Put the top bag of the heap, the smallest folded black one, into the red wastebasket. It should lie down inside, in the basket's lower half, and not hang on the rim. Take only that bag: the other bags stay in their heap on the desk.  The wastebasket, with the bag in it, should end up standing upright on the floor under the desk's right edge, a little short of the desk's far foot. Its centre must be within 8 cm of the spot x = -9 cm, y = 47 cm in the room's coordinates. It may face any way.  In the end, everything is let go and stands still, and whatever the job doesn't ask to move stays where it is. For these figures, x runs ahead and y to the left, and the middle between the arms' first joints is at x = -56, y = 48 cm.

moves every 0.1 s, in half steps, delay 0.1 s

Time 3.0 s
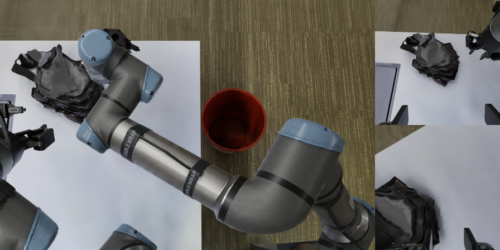C576 R442772353487598512590517459040 L417706301494586550600503507088

R388548523492510506500
R427532515495506503500
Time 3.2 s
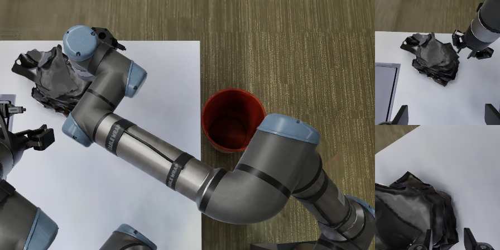C576 R432776355486598510588517456040 L417706301494586550600503507088

R456520509
R476512504
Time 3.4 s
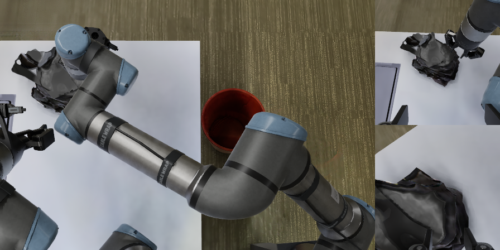C576 R427778356485598509587517454040 L417706301494586550600503507088

R487506501
R494504500
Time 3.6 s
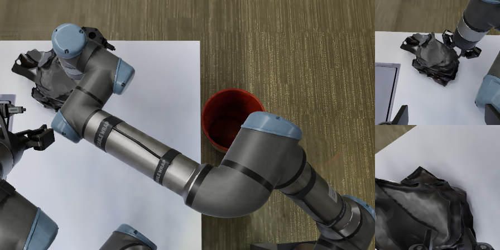C576 R425779356485598508587517454040 L417706301494586550600503507088

hold
hold
